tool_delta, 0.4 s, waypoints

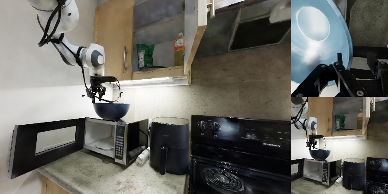R -331 -19 699, -10 93 36, -43 28 -86, 50. Camera 399, 0 -8 100, 100 -3 0

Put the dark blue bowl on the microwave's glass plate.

R499496530503499500501
